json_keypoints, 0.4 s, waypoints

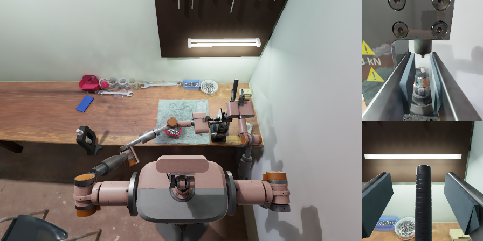R 570 -330 408, 99 2 15, 2 -100 0, 50. L 466 -237 242, 9 -100 0, -100 -9 -1, 13. Camera -121 3 1301, 49 0 -87, -1 -100 0
{"right": {"points": [451.7, -332.7, 389.4, 569.4, -295.0, 407.7, 571.1, -364.7, 407.7]}, "left": {"points": [455.3, -117.4, 241.8, 449.6, -238.4, 241.6, 482.2, -235.5, 241.8]}}

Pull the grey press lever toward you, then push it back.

{"right": {"points": [527.4, -333.1, 398.8, 646.6, -296.4, 399.9, 648.2, -364.4, 399.5]}, "left": {"points": [455.3, -117.3, 241.6, 450.0, -238.3, 241.5, 482.1, -235.4, 241.6]}}
